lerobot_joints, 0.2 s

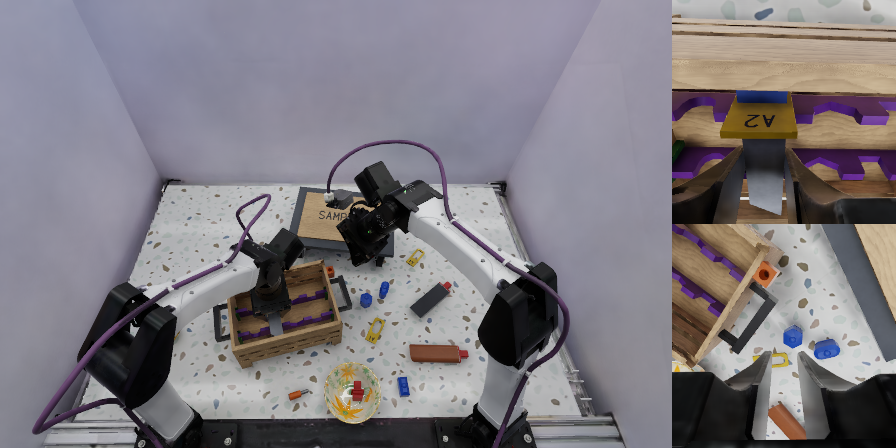R joints 32 109 103 -59 -15 -15, 343 -47 180, 21 44 -87, 78 -61 -12, 21. L joints -33 96 65 -51 -11 -46, 257 148 72, 22 8 -97, 25 -97 -2, 28. Camera -110 21 871, 62 -2 -78, -2 -100 2
{"right_j1.pos": 32.2, "right_j2.pos": 108.5, "right_j3.pos": 103.0, "right_j4.pos": -59.0, "right_j5.pos": -14.5, "right_j6.pos": -15.1, "right_grip.pos": 25, "left_j1.pos": -33.2, "left_j2.pos": 95.8, "left_j3.pos": 65.5, "left_j4.pos": -50.9, "left_j5.pos": -11.1, "left_j6.pos": -46.1, "left_grip.pos": 33}

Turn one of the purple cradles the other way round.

{"right_j1.pos": 32.2, "right_j2.pos": 108.5, "right_j3.pos": 103.0, "right_j4.pos": -59.0, "right_j5.pos": -14.5, "right_j6.pos": -15.1, "right_grip.pos": 25, "left_j1.pos": -33.3, "left_j2.pos": 96.5, "left_j3.pos": 65.5, "left_j4.pos": -50.8, "left_j5.pos": -11.2, "left_j6.pos": -46.2, "left_grip.pos": 47}
